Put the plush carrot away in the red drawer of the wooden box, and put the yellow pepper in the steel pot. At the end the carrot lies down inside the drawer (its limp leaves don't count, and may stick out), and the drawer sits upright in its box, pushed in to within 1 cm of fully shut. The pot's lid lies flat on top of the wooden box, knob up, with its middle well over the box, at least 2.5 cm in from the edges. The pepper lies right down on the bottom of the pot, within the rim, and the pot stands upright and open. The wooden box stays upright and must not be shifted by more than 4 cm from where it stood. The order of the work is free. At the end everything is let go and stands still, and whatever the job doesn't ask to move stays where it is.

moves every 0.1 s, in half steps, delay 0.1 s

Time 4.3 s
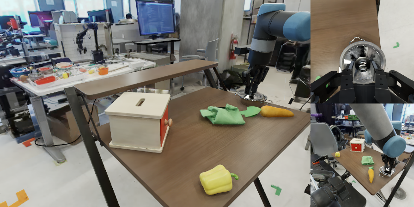C523 R588568437496600509586499551031

R500500500502500500469
R500500500502500500469
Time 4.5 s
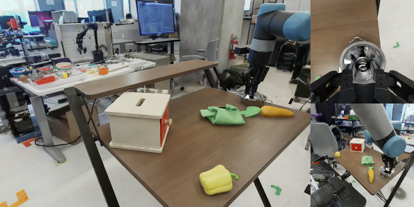C523 R588568437496599509586499551031

R500500500500500500469
R498500500500500500484
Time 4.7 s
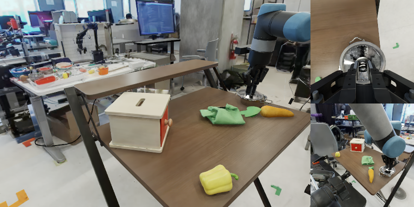C523 R588568437496599509586499551016

R498478500500500500484
R498454498500500500484
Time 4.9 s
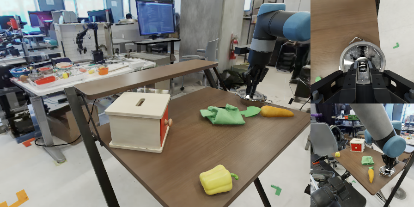C523 R588568437496599510586499551016

R482426488500498500490
R466414483500496500490
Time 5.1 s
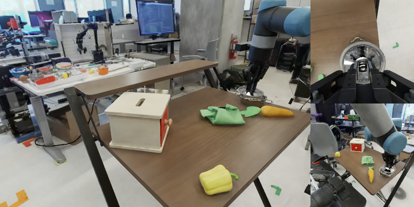C523 R588562436496600509586499552016

R427424463500486498490
R405440448498480498490
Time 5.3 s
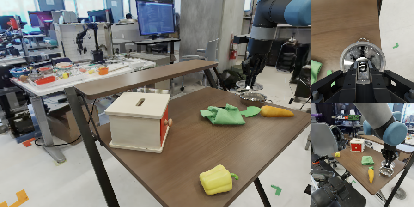C523 R583555434496600509584499554016

R383454436498476498490
R381456438498476498490
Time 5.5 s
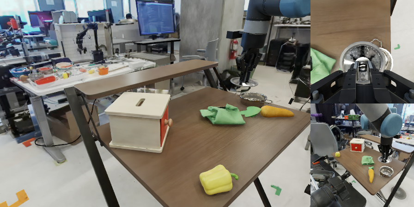C523 R572551428496600507580499560016

R379460438500476498490
R381460438500476498490
